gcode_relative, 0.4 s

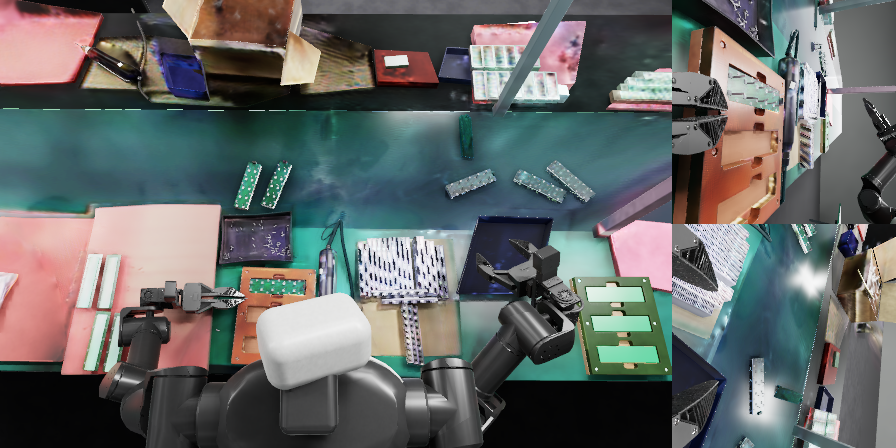R 381 -446 237, 77 31 -56, 37 -93 -1, 92. L 294 243 43, 3 -97 -25, -100 -3 0, 3. Camera 38 -44 1337, 35 0 -94, -2 -100 -1

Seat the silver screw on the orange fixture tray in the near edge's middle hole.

T2 G91 G1 X-0.1 Y0.2 Z4.2 A0.0 B0.1 C-0.1 S0.0
